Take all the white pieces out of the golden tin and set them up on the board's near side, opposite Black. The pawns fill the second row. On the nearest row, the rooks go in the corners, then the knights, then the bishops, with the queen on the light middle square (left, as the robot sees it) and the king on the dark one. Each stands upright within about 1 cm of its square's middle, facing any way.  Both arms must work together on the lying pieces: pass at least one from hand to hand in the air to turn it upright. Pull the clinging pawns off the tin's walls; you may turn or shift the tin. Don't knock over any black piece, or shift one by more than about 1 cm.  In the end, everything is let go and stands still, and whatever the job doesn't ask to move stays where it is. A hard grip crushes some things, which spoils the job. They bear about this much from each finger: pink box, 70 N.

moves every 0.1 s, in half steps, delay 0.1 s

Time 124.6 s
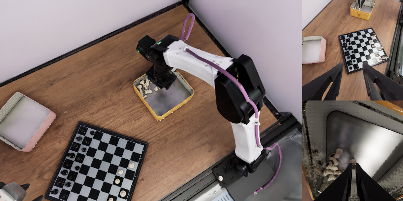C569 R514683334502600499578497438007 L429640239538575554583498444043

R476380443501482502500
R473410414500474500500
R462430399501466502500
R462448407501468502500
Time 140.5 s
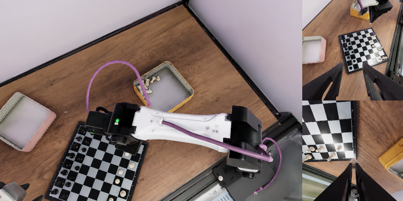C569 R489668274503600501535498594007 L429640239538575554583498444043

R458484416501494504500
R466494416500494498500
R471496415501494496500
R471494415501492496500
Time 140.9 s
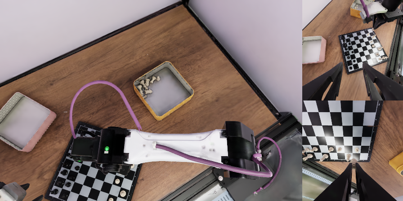C569 R481667261499600501529499596007 L429640239538575554583498444043

R471490415500492498500
R471490415502492499500
R474492416502492499500
R478514425503494497500
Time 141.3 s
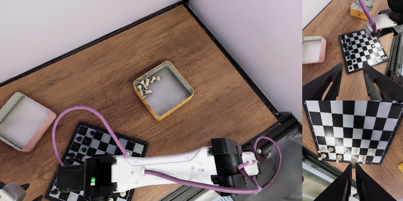C569 R475667247498600501522500597007 L429640239538575554583498444043

R484532437503494495500
R488544454503498495500
R490532473
R489526487
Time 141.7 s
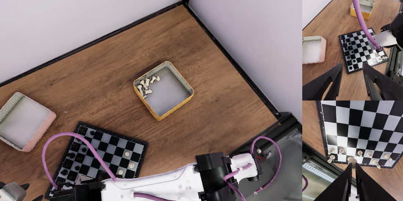C569 R474672237502600501518498598007 L429640239538575554583498444043

R489520493
R490524498
R497530497
R495524497
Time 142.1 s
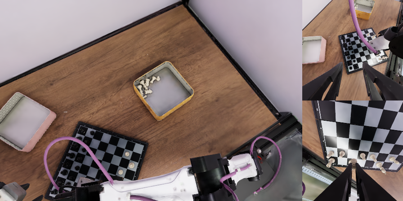C569 R473676236502600501518498598007 L429640239538575554583498444043

R495518497
R495516497
R497518497
R497520497
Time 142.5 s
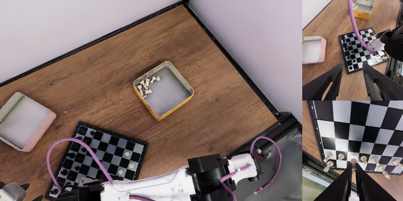C569 R473679236501600501519499598007 L429640239538575554583498444043

R497518497
R499514498
R499510498
R499506498
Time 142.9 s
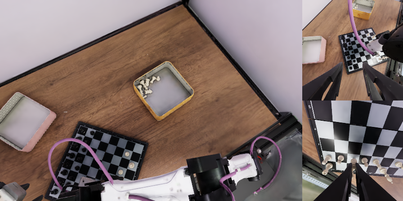C569 R472681236500600501519499598007 L429640239538575554583498444043

R500506498
R500506498
R500506498
R500504498
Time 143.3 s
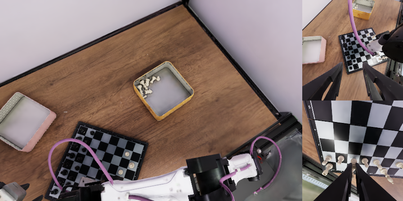C569 R472681236501600501519499598007 L429640239538575554583498444043

hold
hold
R499496504
R497496503
R499496504
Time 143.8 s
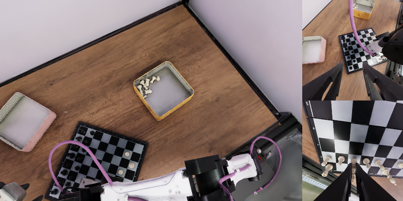C569 R473682235501600502519498598007 L429640239538575554583498444043

R498496501
R498496501
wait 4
R498496501
hold
hold
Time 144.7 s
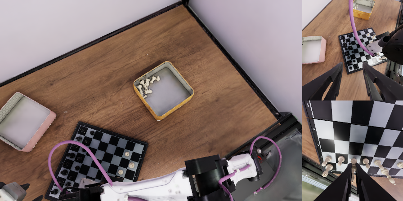C569 R472682235501600502519498598007 L429640239538575554583498444043

hold
R500498500500498502516
R500498500500498502516
R500498500500498500513
hold
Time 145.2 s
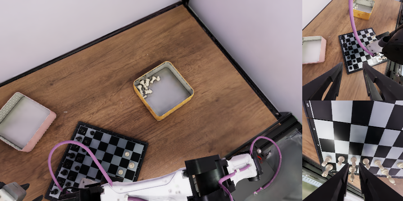C569 R472682235501600502519498598022 L429640239538575554583498444043

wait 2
R500478500
R500458500
R505430515500500502500
R517414533500502502500
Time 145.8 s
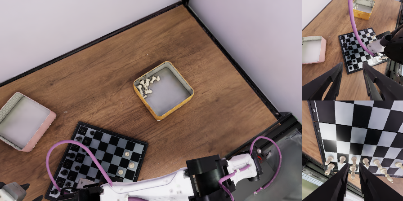C569 R471679235499600502519499598022 L429640239538575554583498444043

R535432560502504500500
R541442581503506505500
R543456590502506509500
R540474592504506509500
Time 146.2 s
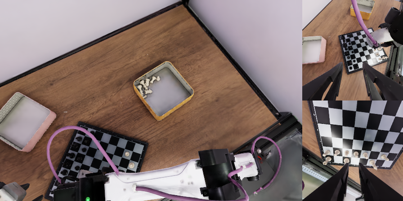C569 R475672243499600502521498598022 L429640239538575554583498444043

R531488587504504511500
R524492582503504513500
R522492583503504515500
R521488585505504515500
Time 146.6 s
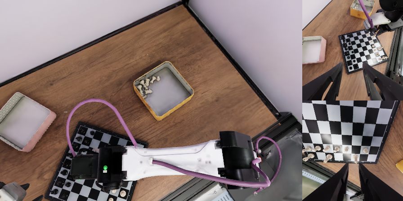C569 R482671257498600503526497597022 L429640239538575554583498444043

R520486583504502517500
R522486583505502515500
R524488584505502515500
R524490584505502514500
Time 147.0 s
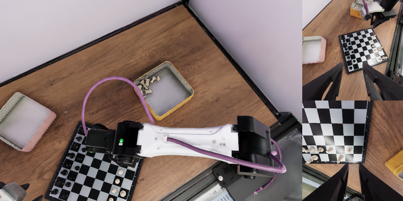C569 R486670270494600505530497595022 L429640239538575554583498444043

R526492584505502514505
R526492584505502514505
R526492582505502514500
R526490582505502515500
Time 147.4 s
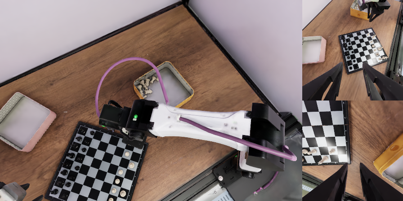C569 R491670283490599507534497594026 L429640239538575554583498444043

R524490582505500515500
R523492579505500515500
R523492579503500515505
R523494577503500515505
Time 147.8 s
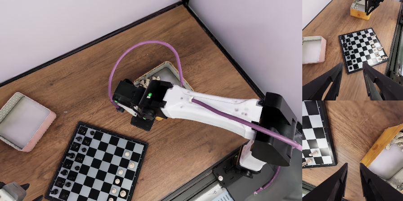C569 R497670298487599510538495592027 L429640239538575554583498444043

R524492573503500515500
R523492575503500515500
R523490575503500515500
R522490575503500515500
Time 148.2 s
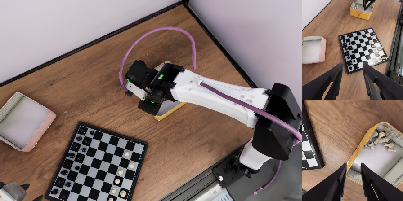C569 R502670311484598512542496591031 L429640239538575554583498444043

R521492577503500515500
R517492578503498515500
R512492579502498517500
R509494582504498517500
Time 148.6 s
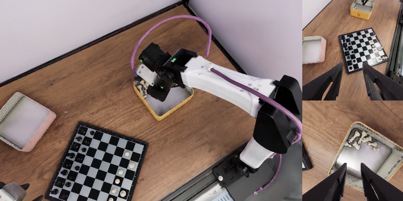C569 R508669323481597514546496589031 L429640239538575554583498444043

R507500578503498515500
R505504567503498513500
R499504557501498513500
R493502539501496513500
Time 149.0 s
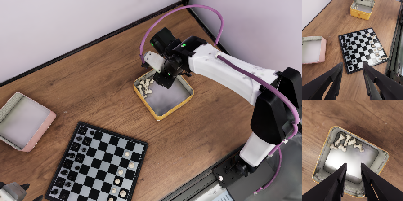C569 R513669334477596517548496588031 L429640239538575554583498444043

R488506532502496511500
R488512526502496511500
R486516523500498510500
R488518524500498510500
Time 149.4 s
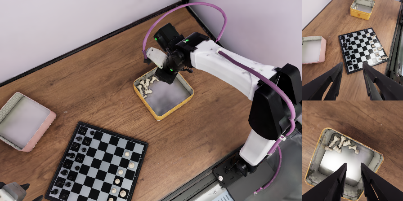C569 R514670338476595517548497588031 L429640239538575554583498444043

R491518522500498508500
R491516522500498508500
R491516521500498508500
R490516518500498508500
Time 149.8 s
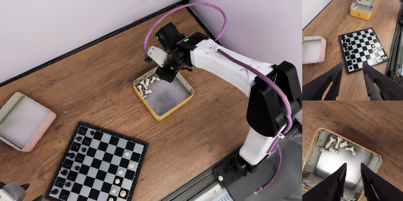C569 R514672341475595518549497587031 L429640239538575554583498444043

R489512514500498508500
R488508509500498508500
R488508507498498508500
R488508506498498508500
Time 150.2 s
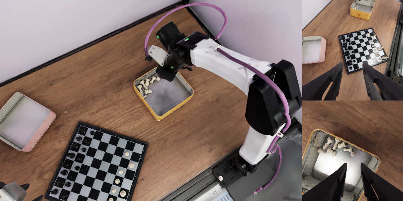C569 R514672342474595518549496587031 L429640239538575554583498444043

R491508504499498506500
R491508504
R493504503
R496504499
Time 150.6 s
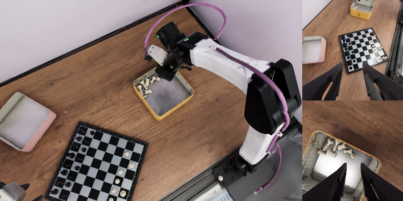C569 R513673343472594518548498588031 L429640239538575554583498444043

hold
hold
hold
R502502499
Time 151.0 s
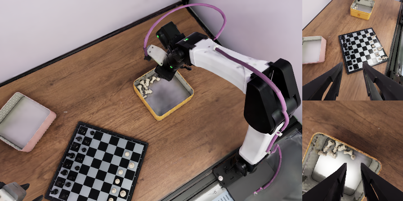C569 R513673343471594518548498588031 L429640239538575554583498444043

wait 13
R499518498
R495534497
R492536498
R489536502
R488526507
R488518509505502503500
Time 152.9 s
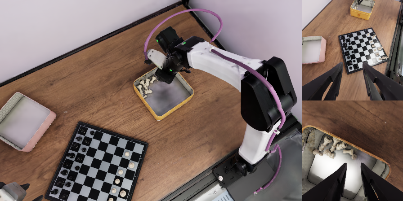C569 R513679342473595515548500588031 L429640239538575554583498444043

R488518509
R488518507
R488516507
R488516506
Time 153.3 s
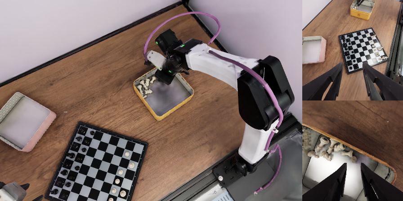C569 R513682343472595516548499588031 L429640239538575554583498444043

R490516508
R490514506
R492510506
R492504506
